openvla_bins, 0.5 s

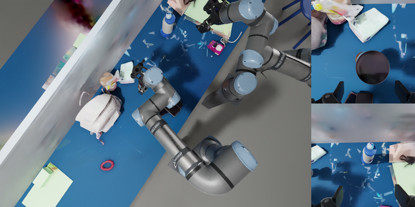R 222 -399 1081, -41 -18 89, 57 -82 9, 88. L -49 -114 1258, -14 2 99, 56 -82 9, 87. Camera 1452, 0 -11 -99

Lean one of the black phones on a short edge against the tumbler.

128 128 128 128 128 128 255 128 127 128 128 128 128 254
